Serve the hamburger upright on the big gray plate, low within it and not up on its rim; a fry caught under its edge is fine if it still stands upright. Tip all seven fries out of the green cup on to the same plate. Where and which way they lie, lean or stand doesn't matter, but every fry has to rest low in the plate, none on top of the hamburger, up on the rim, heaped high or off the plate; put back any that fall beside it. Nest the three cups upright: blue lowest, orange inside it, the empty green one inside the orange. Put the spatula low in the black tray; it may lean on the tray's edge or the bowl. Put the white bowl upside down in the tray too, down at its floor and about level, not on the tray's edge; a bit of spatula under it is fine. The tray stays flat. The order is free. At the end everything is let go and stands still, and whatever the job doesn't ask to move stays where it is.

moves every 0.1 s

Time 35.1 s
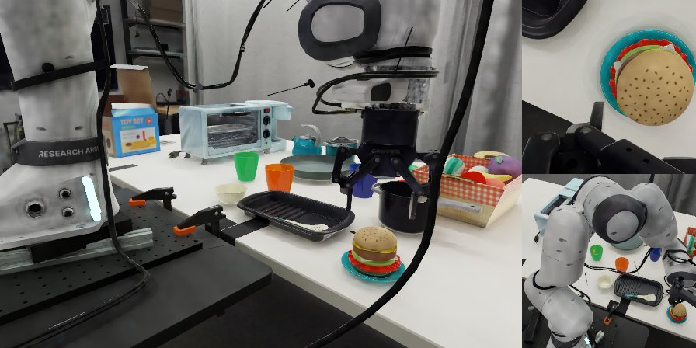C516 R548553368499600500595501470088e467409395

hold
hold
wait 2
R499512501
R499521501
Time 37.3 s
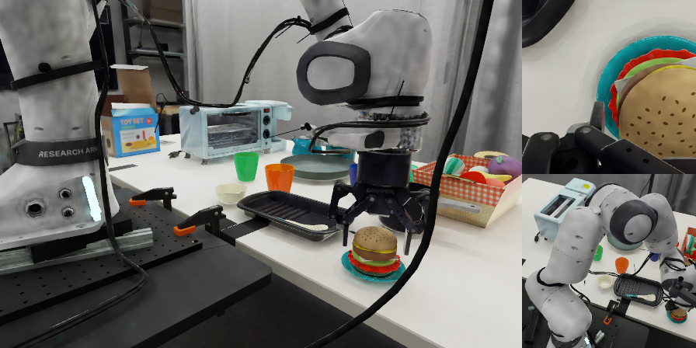C516 R547568368499600499596500471088e477417398

R501501502
hold
hold
hold
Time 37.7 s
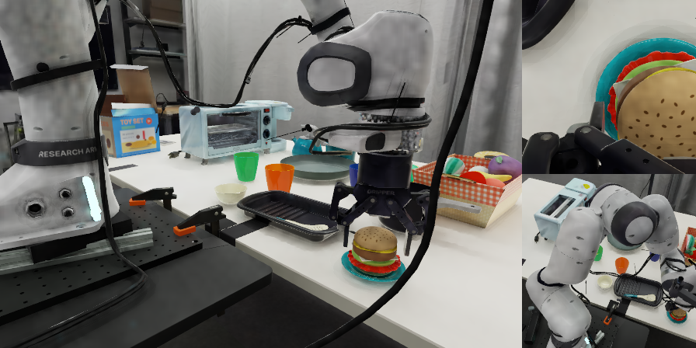C516 R548569368500600500596500471088e477417397

hold
hold
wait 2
R500499500500499500460
R500499500500499500460
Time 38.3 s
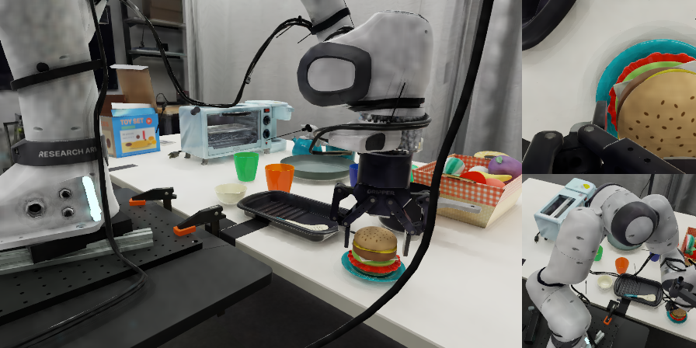C516 R548569368500600500596500471080e477417397

R500499500500500500460
R499499500500500500460
R499499500500500500460
R498500500500500500460
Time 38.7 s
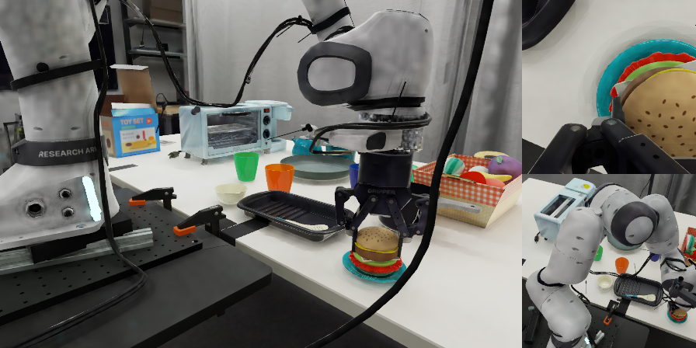C516 R548569368500600500596500471063e477417397

R498486500500500500460
R498471500500500500460
R499460509500496500490
R497452518500493501490
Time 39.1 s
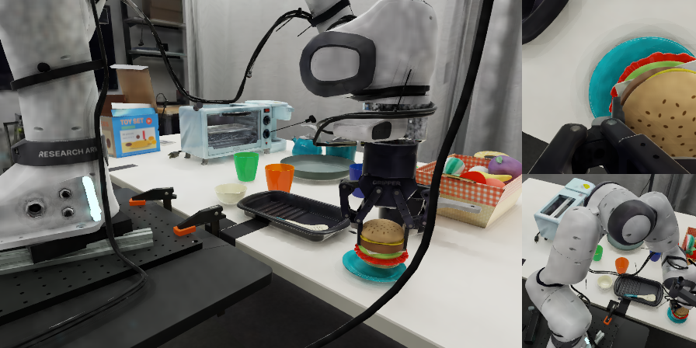C516 R550563368501600500597499474063e474415397

R494452529500490502490
R491455534500489502490
R489462538499487502490
R489468540499485502490
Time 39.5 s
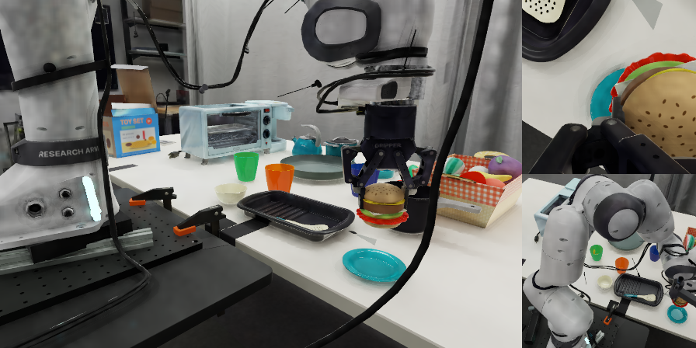C516 R552552378502600501599498488063e466408398

R489475542499484503490
R490480543499483503490
R492485544499481502490
R493488544499480502490
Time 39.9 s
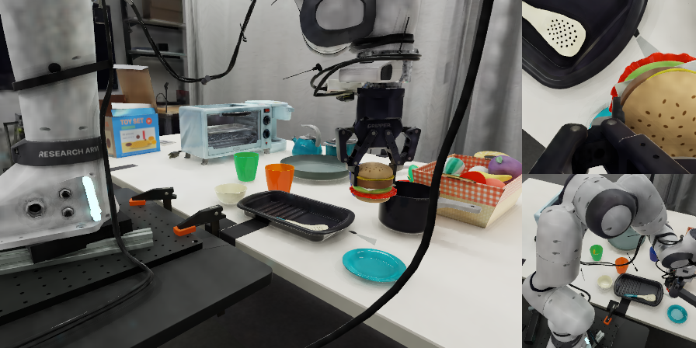C516 R552546392502600501600498506063e461406399

R494491545499479502490
R496493545498478502490
R498494545498478502490
R499495545498478502490
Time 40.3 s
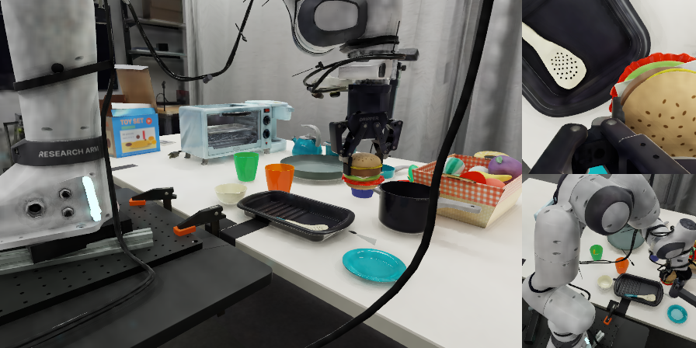C516 R551545406502600501596498527063e460405402

R500496545498478502490
R502497544498478502490
R503499543498478502490
R504501543497478502490
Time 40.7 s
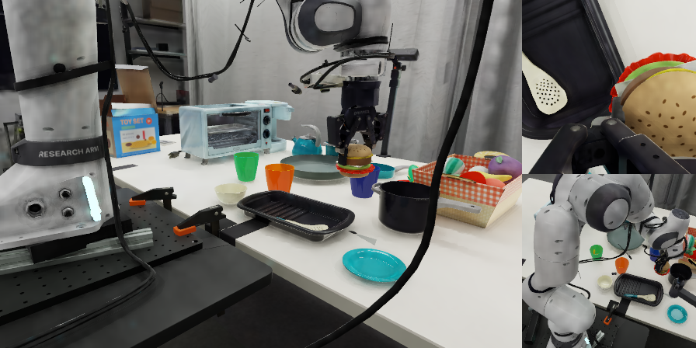C516 R552544421501600503588497547063e459406404

R505502542496478502490
R505503543496478502490
R506504543496478501490
R506504543496478501490
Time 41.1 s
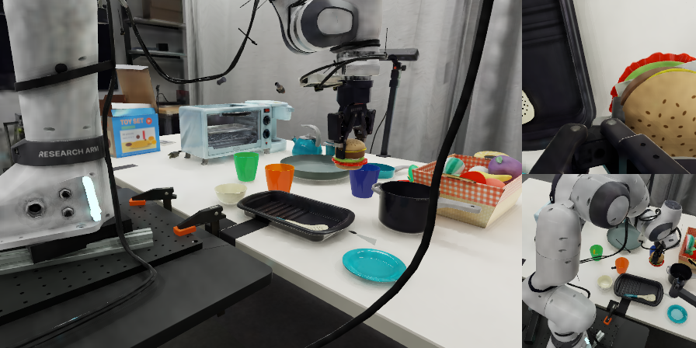C516 R552543435501600503576497565063e460408408

R506504543496478501490
R506504543496478501490
R507504544496478501490
R507504544496478501490
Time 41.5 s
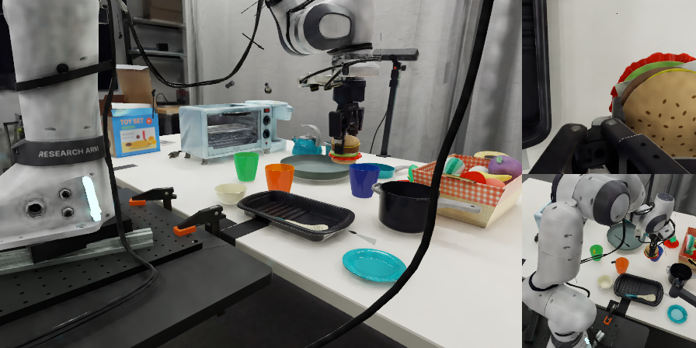C516 R553544449501600503561497579063e462410412

R508504544496478501490
R508504544496477501490
R508504544496477501490
R508505544496478501490
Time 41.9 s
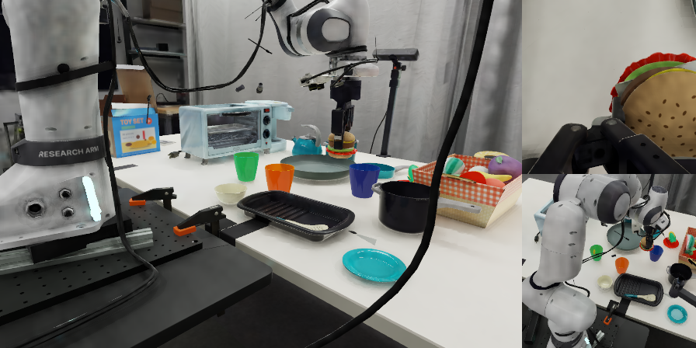C516 R554543463501600503542497591063e464414417

R509505544496478501490
R509505545496478500490
R509506545496478500490
R509506545496478500490
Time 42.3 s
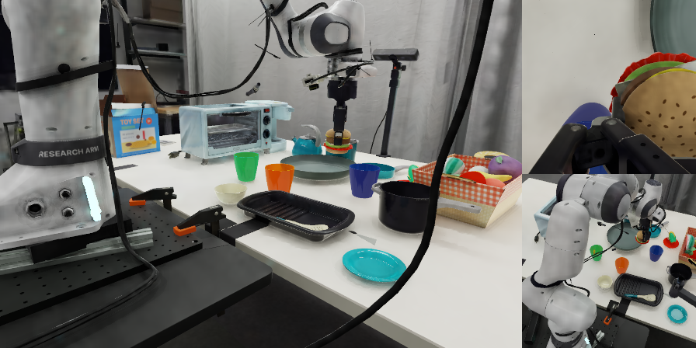C516 R555543478500600504521496598063e467419421

R509509545496478500490
R510511545495478500490
R510515544495478500490
R510519544495479499490
